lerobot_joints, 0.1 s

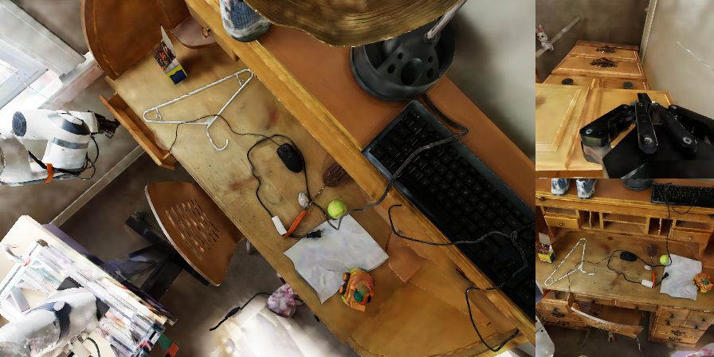R joints 33 57 -1 -102 -68 168 106, 520 370 66, 34 -2 -94, 12 99 2, 0. Camera 627 -287 1091, 7 5 -100, 58 -81 0
{"j1.pos": 33.3, "j2.pos": 56.8, "j3.pos": -0.6, "j4.pos": -101.7, "j5.pos": -68.3, "j6.pos": 167.8, "j7.pos": 106.0, "grip.pos": 0}

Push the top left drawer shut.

{"j1.pos": 29.0, "j2.pos": 62.0, "j3.pos": 1.2, "j4.pos": -92.2, "j5.pos": -64.4, "j6.pos": 164.6, "j7.pos": 97.8, "grip.pos": 0}
